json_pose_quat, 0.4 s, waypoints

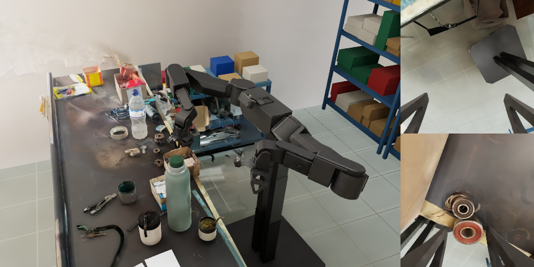R 461 -169 20, 10 5 -99, 43 -90 0, 49. L 333 295 126, 11 -7 -99, -52 -85 0, 99. Base. Camera 1031 1238 1156, -36 -74 -56, -90 43 0
{"right": {"position": [0.461, -0.169, 0.020], "rotation": [0.013, -0.974, -0.222, -0.054], "gripper": 0.049}, "left": {"position": [0.333, 0.295, 0.126], "rotation": [0.019, 0.960, -0.270, 0.065], "gripper": 0.099}, "base": [0.000, 0.000, 0.000]}

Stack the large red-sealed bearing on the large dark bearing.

{"right": {"position": [0.463, -0.170, 0.019], "rotation": [0.011, -0.974, -0.221, -0.057], "gripper": 0.026}}
